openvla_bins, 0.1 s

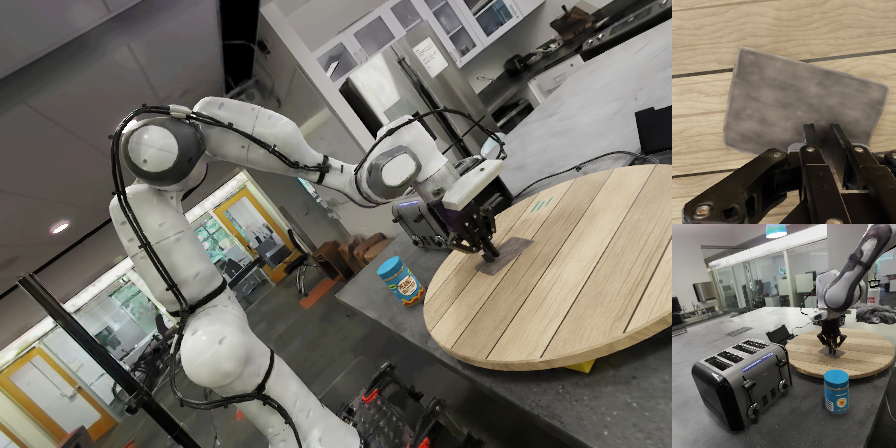R 327 64 738, 62 78 10, -74 62 -25, 15. Camera 432, -62 -77 -15

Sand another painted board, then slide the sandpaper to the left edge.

129 128 128 128 128 128 42
